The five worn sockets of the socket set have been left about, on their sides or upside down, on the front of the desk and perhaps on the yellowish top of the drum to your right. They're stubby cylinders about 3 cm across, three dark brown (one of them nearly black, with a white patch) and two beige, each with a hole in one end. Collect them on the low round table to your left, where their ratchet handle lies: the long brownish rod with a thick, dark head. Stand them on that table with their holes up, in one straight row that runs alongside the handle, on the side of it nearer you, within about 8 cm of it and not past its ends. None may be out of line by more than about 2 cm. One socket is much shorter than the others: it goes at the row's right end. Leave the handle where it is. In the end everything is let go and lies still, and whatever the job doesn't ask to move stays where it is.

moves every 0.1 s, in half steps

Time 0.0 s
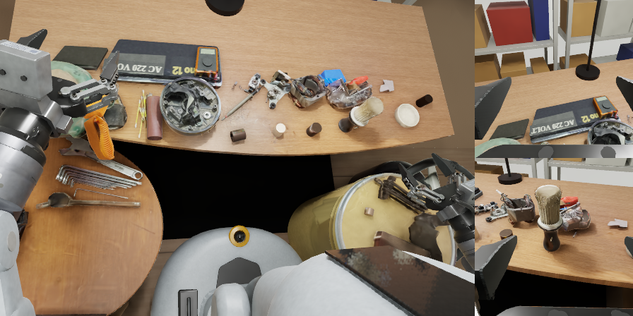C571 R634631297470529591595499531099e633579146 L466591319519523595598499480099e465607165

R502512492495506502460
R504524484490512502460
R503542472481520502467e498462481
R503552466476524504486e505452480
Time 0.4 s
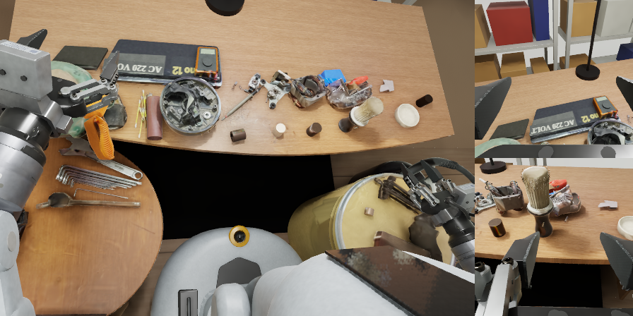C571 R636638293481538591598502519058e631575143 L466591319519523595598499480099e465607165

R494554459474522507495
R498552459474524507500
R501552458473526505500e507466490
R500550460473524505500e525466495
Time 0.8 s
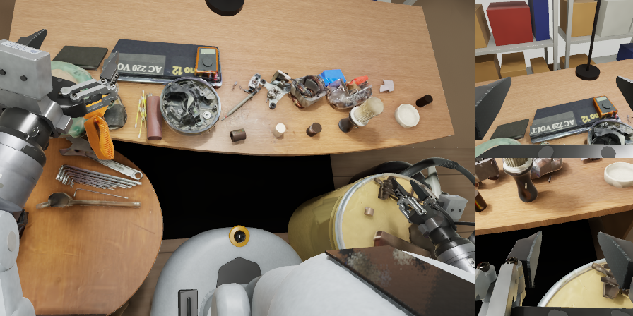C571 R638650284497555583600508499056e630569140 L466591319519523595598499480099e465607165

R493552456472520506500
R498550459473522505500
R502550461473522505500e515502505
R500548464472522506500e532508512
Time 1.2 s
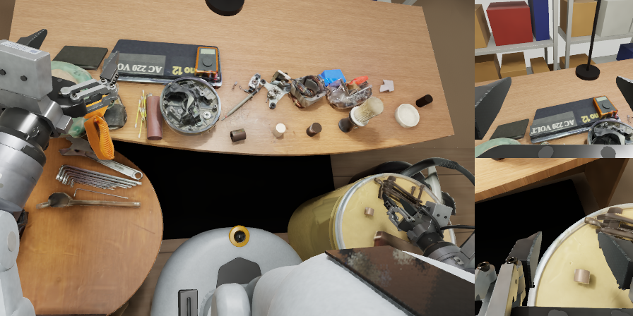C571 R640661275508572569598509480056e631569141 L466591319519523595598499480099e465607165

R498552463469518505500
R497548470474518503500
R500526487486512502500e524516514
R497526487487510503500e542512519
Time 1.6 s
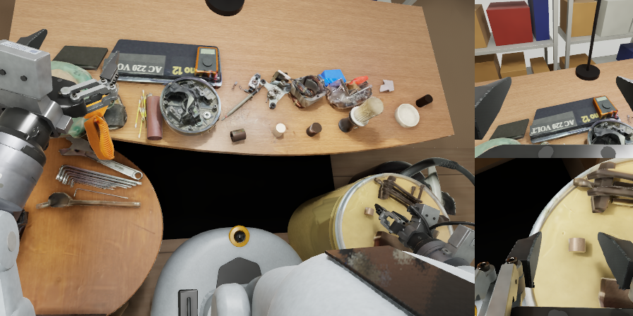C571 R640670269514582555594506467056e634574143 L466591319519523595598499480099e465607165

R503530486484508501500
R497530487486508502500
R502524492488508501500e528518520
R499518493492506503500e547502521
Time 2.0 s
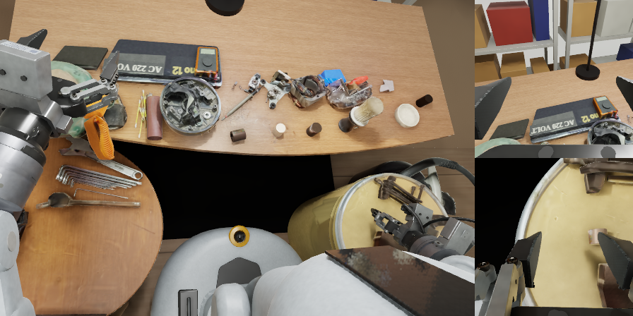C571 R641675267516587546592504461056e638578147 L466591319519523595598499480099e465607165

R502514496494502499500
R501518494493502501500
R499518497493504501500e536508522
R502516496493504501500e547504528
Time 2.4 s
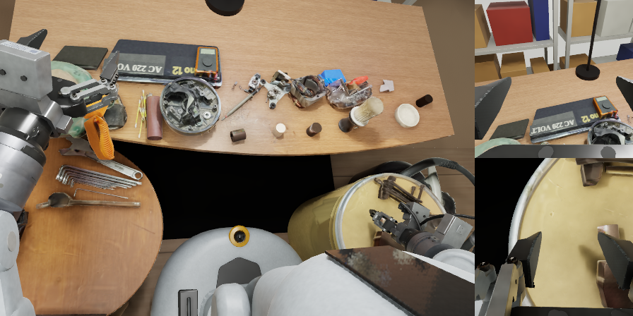C571 R641678266517589541591502458056e644579150 L466591319519523595598499480099e465607165

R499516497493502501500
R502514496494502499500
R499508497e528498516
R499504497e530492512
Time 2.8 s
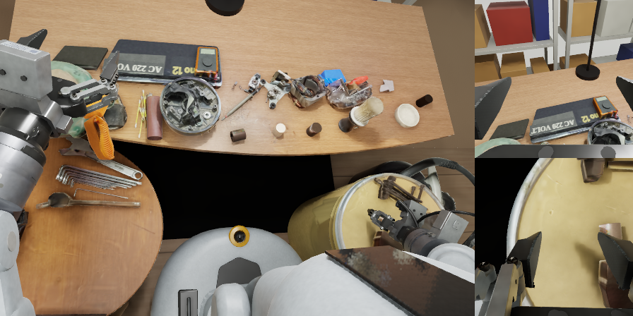C571 R641679266518590539590501457056e648580154 L466591319519523595598499480099e465607165

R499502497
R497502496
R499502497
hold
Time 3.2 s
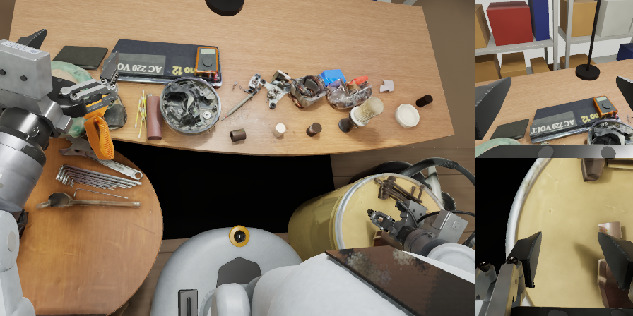C571 R641680266518591539591500458056e650579154 L466591319519523595598499480099e465607165

hold
R518508491494498504500
R537516480488496505500
R554518482487496503500e570462530
R546518483487496503500e579456539
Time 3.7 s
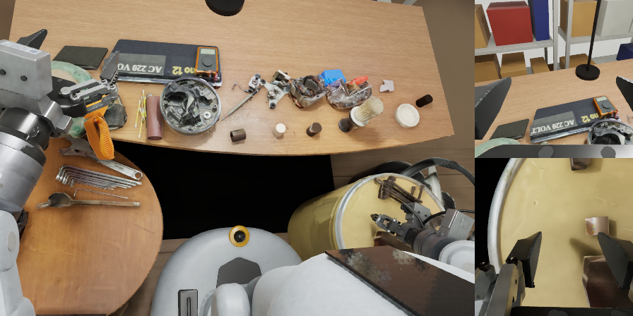C571 R647683262512594532592502460056e658575157 L466591319519523595598499480099e465607165

R534510490494496499500
R522512491496498500500
R521516490495498502500e550470534
R520510496e561464544
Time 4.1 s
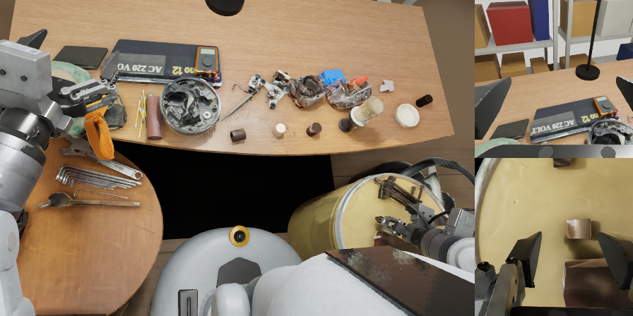C571 R651685261511595529592501461056e667570163 L466591319519523595598499480099e465607165

R513512495496496500500
R506516496
R507512499e530486530
R504510502e536484536
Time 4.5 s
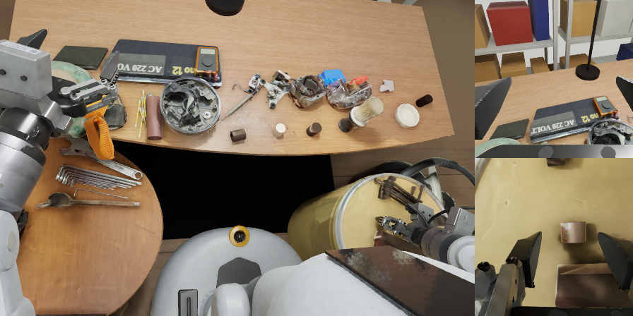C571 R653687261510595528592501462056e673567168 L466591319519523595598499480099e465607165

R503514499
R501514498
R501510503
R502510505e517498524
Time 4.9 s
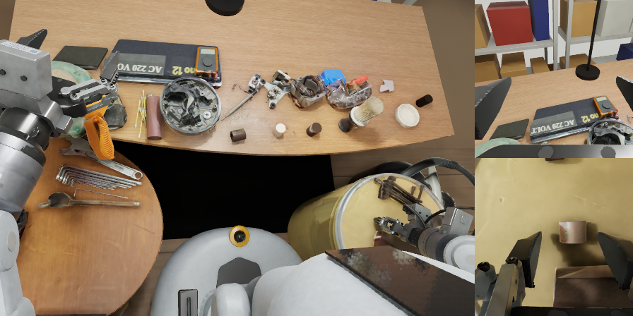C571 R653690261510596527592501462056e675567171 L466591319519523595598499480099e465607165

R503508504e518494522
R502504501
hold
hold
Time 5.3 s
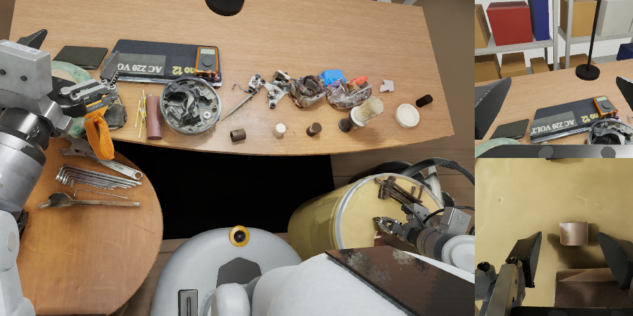C571 R653691261510596527593501462056e677566173 L466591319519523595598499480099e465607165

hold
hold
R502500501500500500460 L500500500500500500460
R502500501500500500460 L500500500500500500460
R500500500500500500470 L500500500500500500467
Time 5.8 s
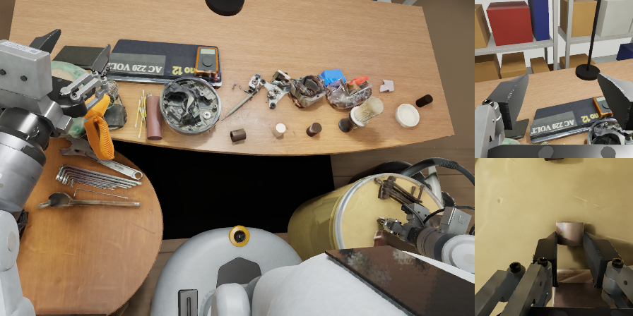C571 R653691261510596527593501462025e677566173 L466591319519523595598499480064e465607165

R500498500500500500488 L500500500500500500486
R500498500500500500490
R500500500500500500490
R500500500500500500490
hold
R498480499 L511506501499504497500
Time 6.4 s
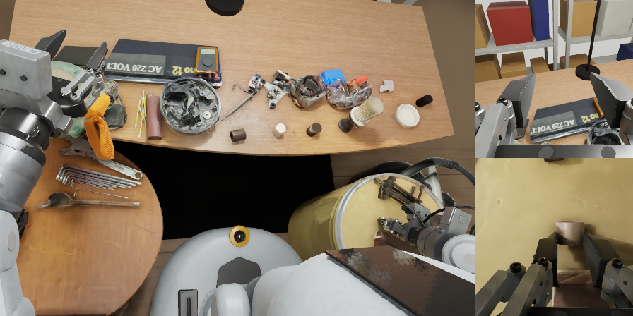C571 R653690261510596527592501462025e677565173 L467591319520523595598499480056e465606165

R496460498 L521512502499508497500
R484442510510488498490 L536522500498514495500e465470489
R473436518520476496490e510436489 L545528500496520494500e454460489
R461444521524472496490 L547538501494520495500
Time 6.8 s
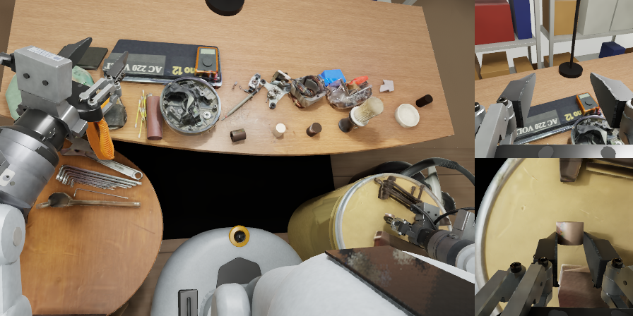C571 R650679264509592538596502473025e678557171 L475595319531524592595495469056e459602164

R455450522524472496490 L547536501495518493500
R449458526521472497490 L549534500495518493500e465478507
R447462530521472497490 L548530502496518494500e457474510
R445468531521472497490 L547534499496518496500
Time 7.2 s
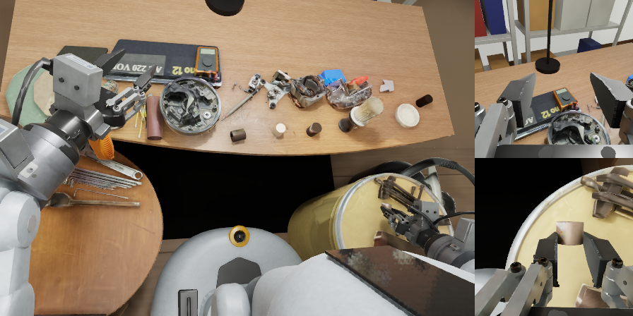C571 R641670271503584555600501493025e680551172 L485601319544524586590490457056e453598166

R444472528521474497490 L547536499493518496500
R443474530521474497490 L547532501493518496500
R441476529520474496490 L547530501496518496500
R441478533521476495490 L548532502495516497500
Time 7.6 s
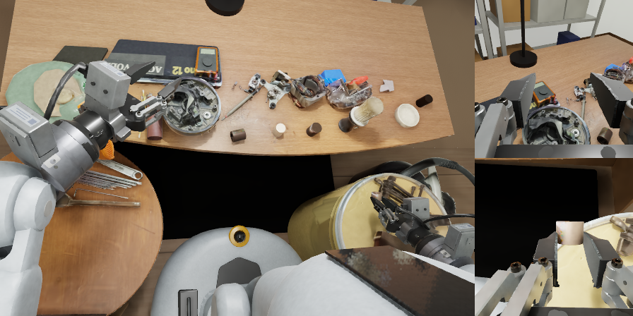C571 R629665277494574567599497513025e682551175 L496608319556526579583486446056e447597171

R443478534521476495490e503526513 L548534502493516496500e466488532
R443480534521476495490 L549530500493516496500e464488536
R446484533521476495490 L547532501494516499500
R445486535520476496490 L548530502494516499500
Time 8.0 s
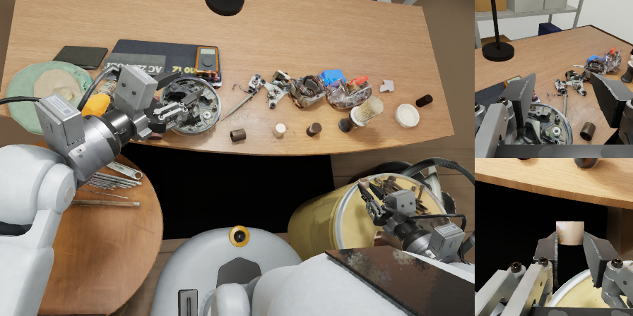C571 R618660285484563576595489529025e683557179 L506614319565529570576482437056e441596178

R445486535520476496490 L547530503492516498500
R446486536519476494490 L548530502491514500500
R445488535519476494490 L548530502491514500500
R444488537519478494490e490546511 L548530502491514500500
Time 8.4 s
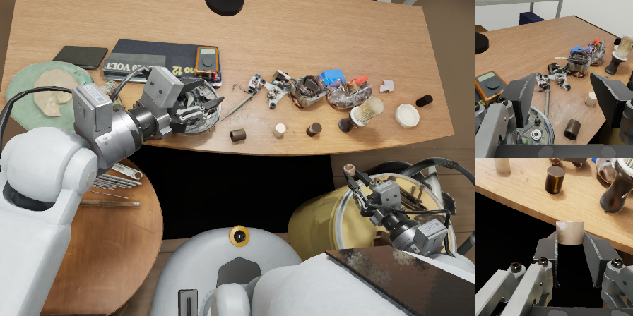C571 R606656293472553580588480544025e683565183 L517620319573532561568477431056e438598187

R446490536519478494490e487548509 L546532503491514500500e482500549
R446492538519478494490 L548532502491514500500e481500551
R447492539519480494490 L546532503491514500500
R446492538517480493490 L547530501491514500500
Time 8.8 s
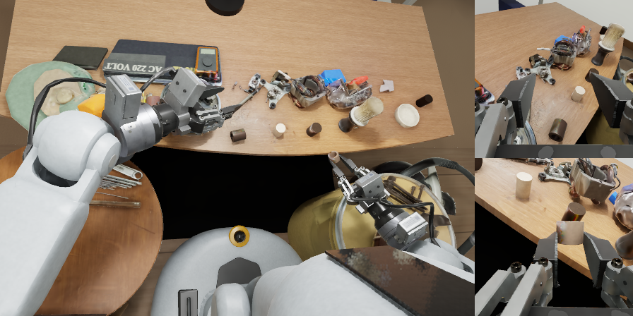C571 R594654300462543582578468554025e680575186 L527626319579536551561472425056e436600197

R446492538517478493490 L547530503491512500500
R446492540517478493490 L550530503491512500500
R446492540517480493490 L548530502489512499500e496506554
R446492542514480494490 L547530503488510501500e494500557
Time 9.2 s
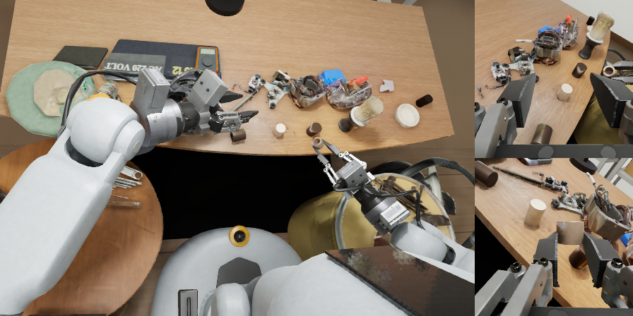C571 R583652308451536579567457561025e678584192 L538632319583539541554467423056e438604207

R446492540514480494490 L545534504489510504500
R447490543517480493490 L548530502488512501500
R448492537514482494490 L546528503489510499500
R468496524508490497490 L527518504493506501500e495494538
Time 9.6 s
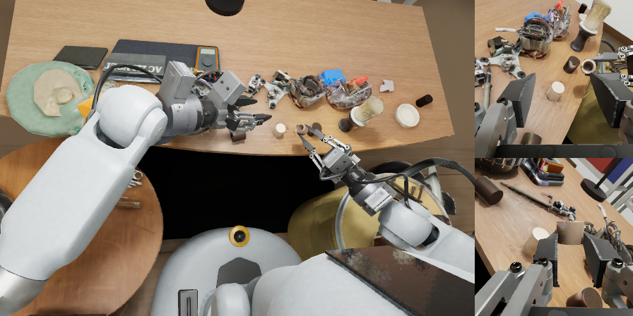C571 R573650315442531576557448564025e675591198 L546637319585542532549462421056e440607216

R472496520506490496490 L521516502495504502500e487484536
R471496519506488496490 L520518505496504503500
R473492522506490496490e484524514 L524516501494506499500
R479496516506492496490e484522510 L520514501494504499500
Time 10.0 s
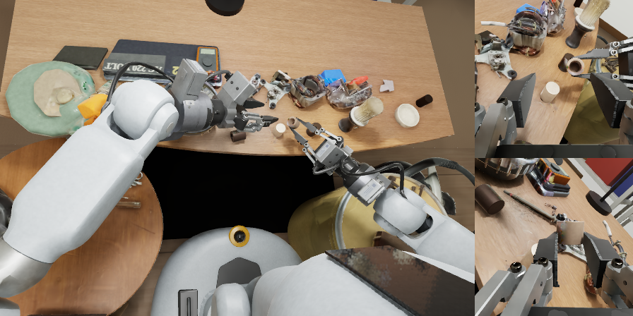C571 R567649319437529572550444566025e673596202 L552640319586543527546458421056e440605223

R487496513 L510510503e488482525
R490498511503498499490 L509508500497502501500e481476529
R487498507503496499490 L505510503
R487496509503496499490 L510508503497502501500
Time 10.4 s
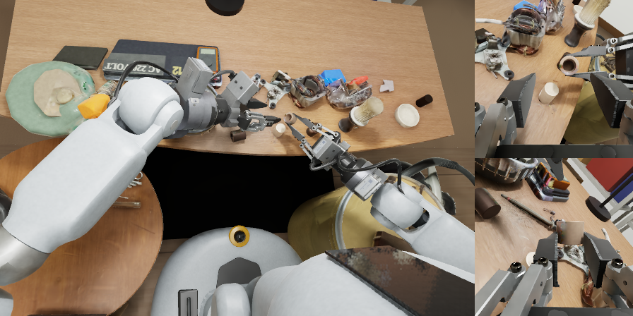C571 R565648321436528571548442566025e672598204 L554641320586544525545457422056e438603227

R487496509503496499490 L511508501e495488524
R487496509503496499490 L510506503497502501500e491482527
R490498506501496498490 L505508503
R494498504 L502506501
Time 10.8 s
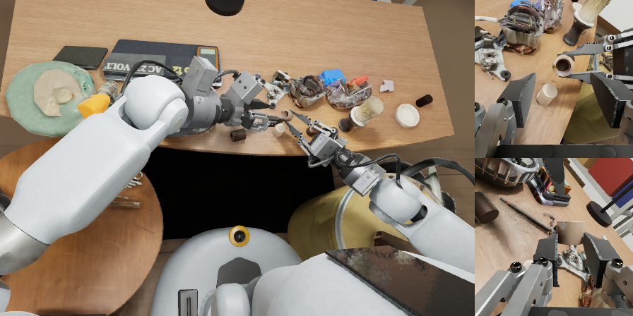C571 R563647322434528570545440566025e671599206 L555642320586545524544456422056e438602230

L502504501
hold
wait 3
L513506502
L524512505
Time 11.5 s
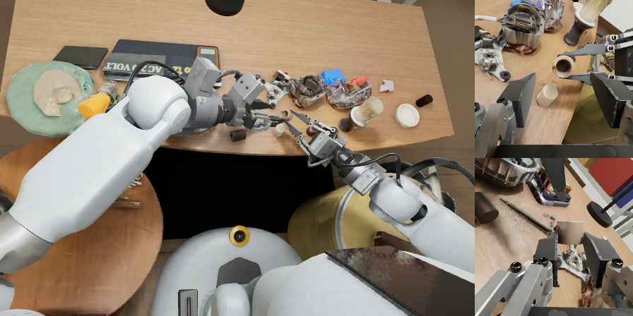C571 R563647322434528570545440566025e671599206 L557643320586545524544456422056e438602231

L519508503
L513508504e496488522
L515510505e494484526
L513510504
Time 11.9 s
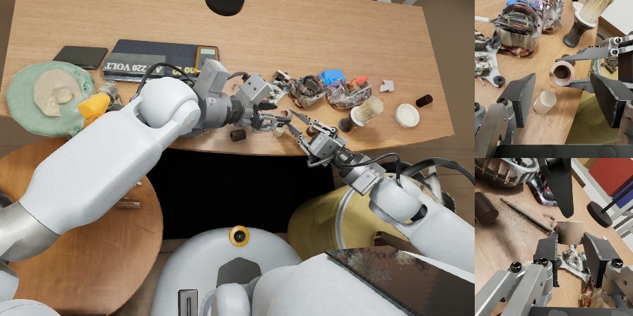C571 R563647322434528570545440567025e671599206 L561645321586545523544456422056e439602235

L512508504
L512506504
L512506504e497490519
L512506504e496488522
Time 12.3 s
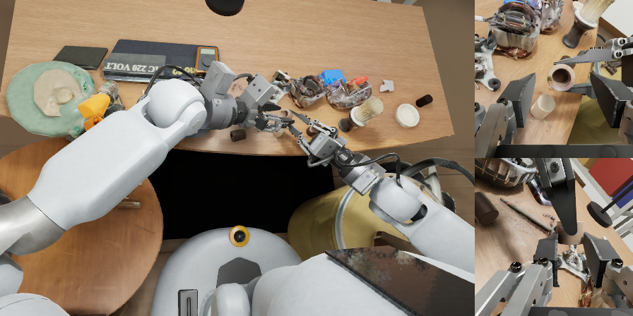C571 R563647322434528570545440566025e671599206 L564646321586545523544456422056e440602237

L507506504
L503504504
hold
hold
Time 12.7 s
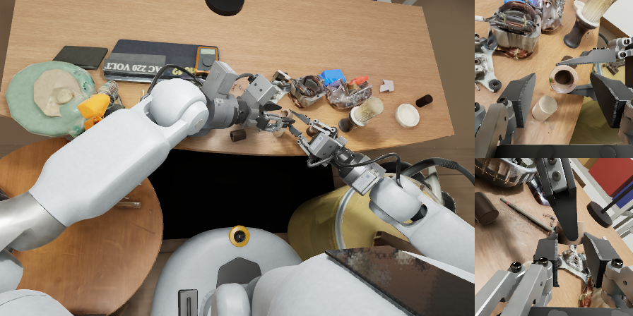C571 R563647322434528570545440567025e671599206 L564647322586545523544456422056e440601238

hold
hold
L500500500500500500460
L500500500500500500460
L500500500500500500470
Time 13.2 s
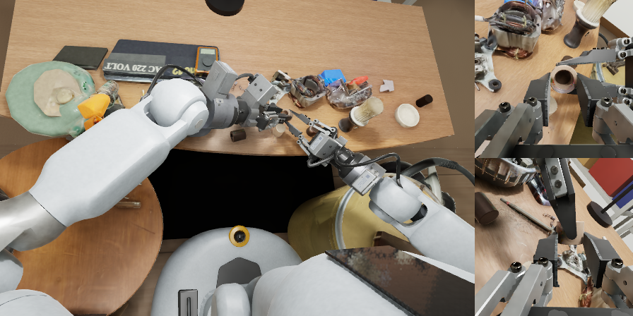C571 R563647322434528570545440567025e671599206 L564647322586545523544456422026e440601238

L500500500500500500489
L500500500500500500489
L500500500500500500489
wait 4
R501500498500500500531
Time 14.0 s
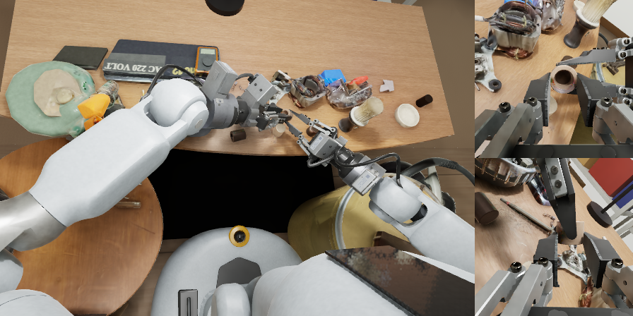C571 R563647322434528570545440566028e671599206 L564647322586545523544456422026e440601238

R501500498500500500531 L498500499
R504500497500500500523 L496498498
R504498497500500500507 L496496498e488482510
R512496490 L488494496e480474508
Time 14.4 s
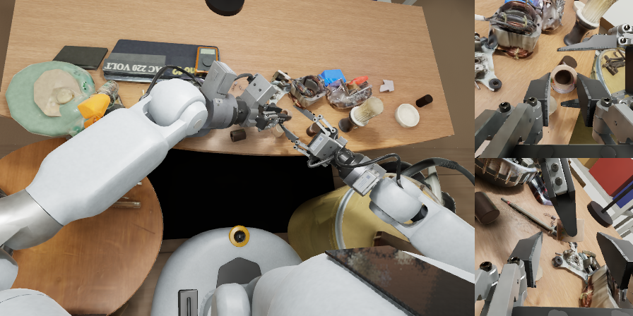C571 R563647322434528570545441567054e672598205 L564647322586545523544456422026e438599238

R517492484 L480490495
R536488473498506504500 L463486484499492502490
R553484466496514509500 L451480473497484501490
R562488466492518512500 L451486460496480503490
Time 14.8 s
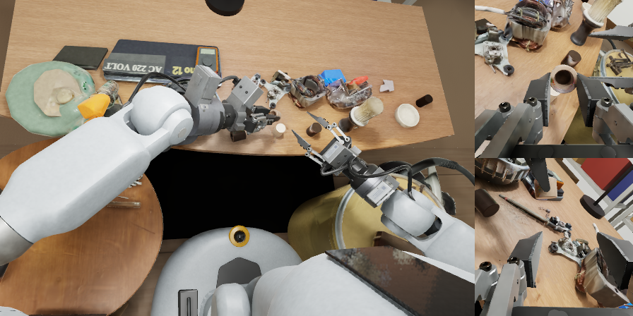C571 R572645317438527574553444564054e676591200 L555645319583547531552456427026e432594232

R563488471489520513500 L458490455496476503490
R564488478490520511500 L462496446495474502490
R565488481492518512500 L463500444494474504490
R568490485489518513500e512456463 L465504445494476504490
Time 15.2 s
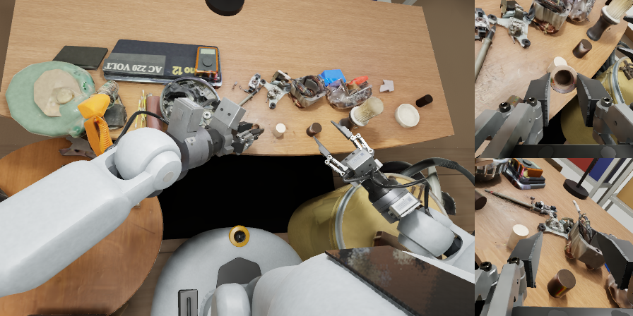C571 R585643313447527580566455560054e680581194 L545646310574551545567455441026e425586218

R569492487488520510500e511456465 L467506446493476501490
R569488492490520511500 L464512446492476503490
R567490491490518511500 L463514448492476503490
R570492494489518508500 L463516453490476502490
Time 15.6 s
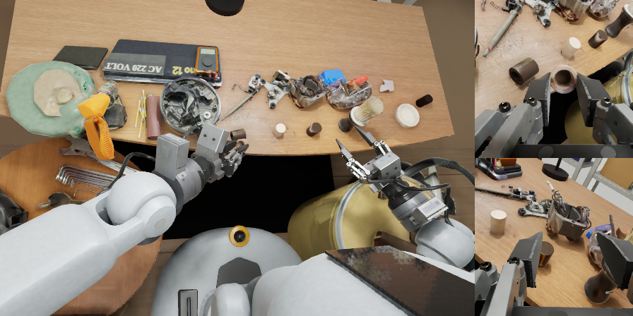C571 R600642311456530585578466552054e683572189 L536649301563555555578454458026e421577210

R568490498489516508500 L461522454489476504490
R568488502489516508500 L459524457489478504490
R569490505489516508500e504464479 L459524457487478503490
R567490509490516506500e498470477 L456526463487476503490
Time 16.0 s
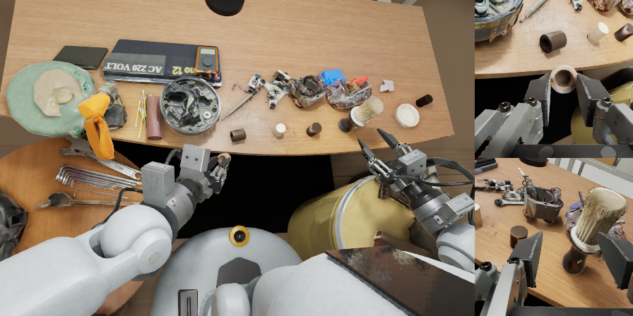C571 R614640312465535587586476545054e685563186 L526654294550561561585453477026e418571205

R570490512490518506500 L458528463487478503490
R567490518490516506500 L455530464487478503490
R566492519488516505500 L453528468487478503490
R566492524488516505500 L454530466487478505490
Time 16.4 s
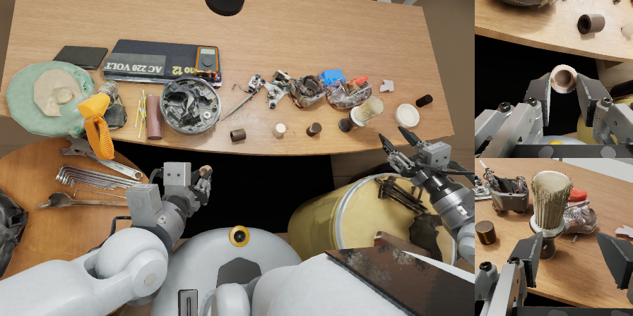C571 R629640315474541587592484535054e685558183 L515661287538568563589454496026e417566204

R564492525490514506500 L453530468487478505490
R564496528491514504500 L455530469485480504490
R570502530489516504500 L452530472484480505490
R566502533489516504500 L452530472486480506490e500494487
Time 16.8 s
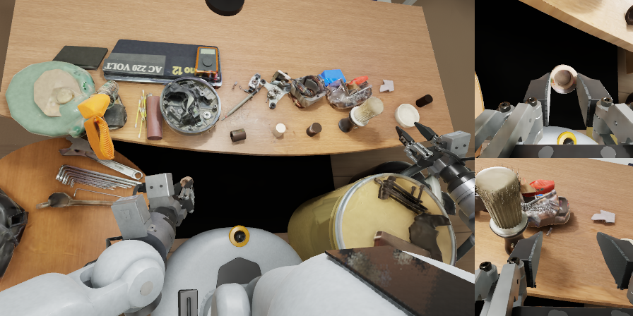C571 R641640320482548586596492525054e685558183 L505668281525576560590458516026e417564203

R565500536489514504500 L453530472486480506490e502498487
R564504538489514504500e504514515 L453532472484478505490
R565506539490514502500e504516520 L452530476484480505490
R564508538490514502500 L450532475484480505490
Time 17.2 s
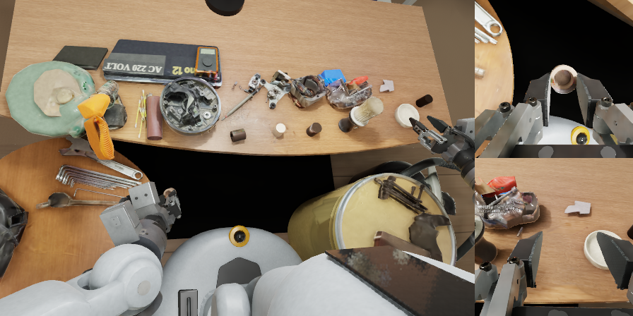C571 R654642327489555583599497515054e686560187 L495674275513584553587465534026e417564201

R563512540490514502500 L447532476485480508490
R563514540491514500500 L448532474484482510490
R561518539489514499500 L452532476485482508490
R559522538488514501500 L452532476485482508490
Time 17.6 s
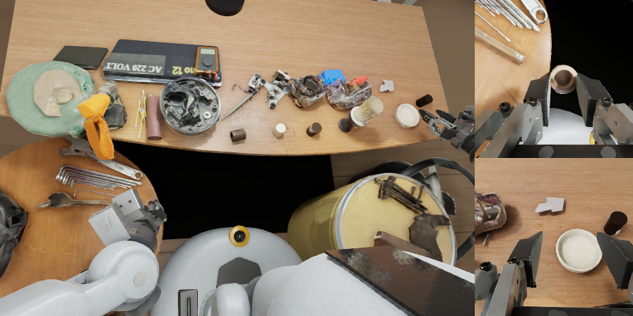C571 R665645335496561579600499505054e689561195 L484682269501590543583475550026e417565201

R561522539490512502500 L451534478484482510490
R562526537489514499500 L452534480484482510490
R556528535489514499500 L453532481484484510490
R533516523494506499500 L470520489490490506490e507520490
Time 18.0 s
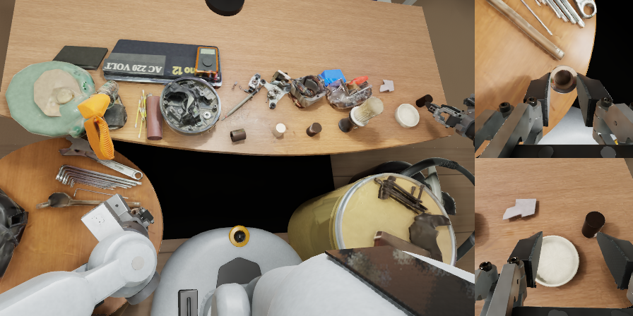C571 R676649342502566575600501496054e692560206 L475688264490594532577487562026e418569200

R531516518494506499500 L477518493493492505490e508522488
R530520517494506499500e502506528 L478522487490490506490
R530516520496506498500e500510522 L477520488490492506490
R524514514496506500500 L480514495494494504490
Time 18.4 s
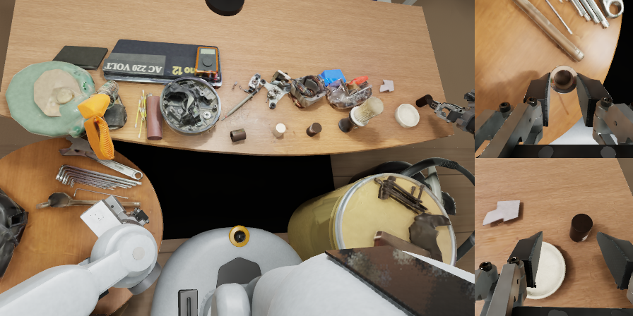C571 R681653346505569572600501492054e692560211 L471692262484596525574495567026e420573199

R518510509 L486510497496496503490
R515504510 L490510497496496503490
R514508507498502499500 L492510498496496503490
R514510507498504499500 L492510498496498503490
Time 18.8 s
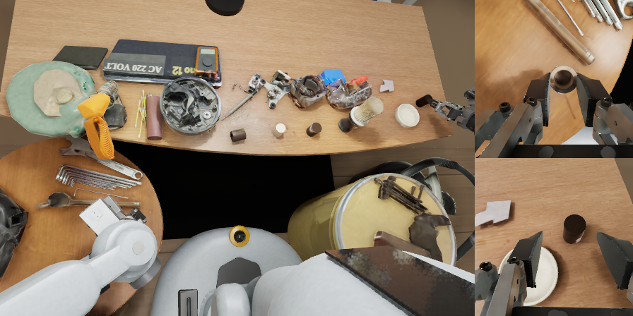C571 R683654347506570571600500491054e692561213 L469694261482596522572498570026e421575199

R513508509498504499500 L493510496496498503490
R513510506497504501500 L491510496496496503490
R513506506 L493508496496496503490
R507504504 L496504498
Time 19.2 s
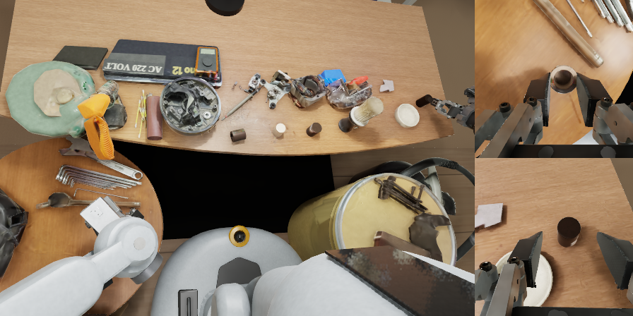C571 R685655349507571570599501489054e692564214 L467696260480596519570501571026e422577199

R503502499
R503502499
hold
R503506504 L498506499
R501510507 L498512499
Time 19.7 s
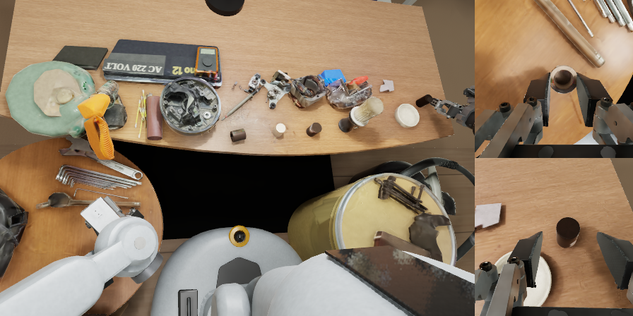C571 R685656349508571570599501489054e691565215 L467697260479596519570501572026e422577199

R501514507 L497514501
R502514505 L497512501
R504514506 L495512502
R502510505 L497510501
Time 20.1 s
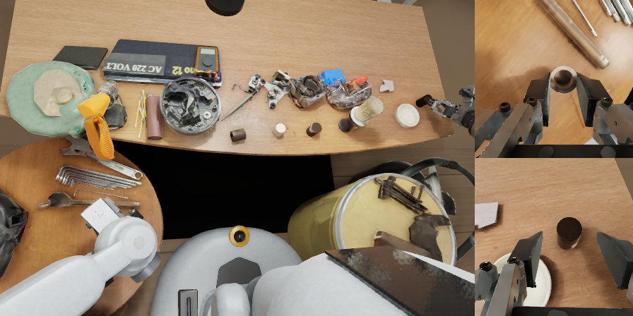C571 R685659351508571570599501489054e690568215 L467699260480596519570501572026e422579199

R502510505 L497510501
R503510508 L499510502
R503514508 L497512501
R503514508 L499514502
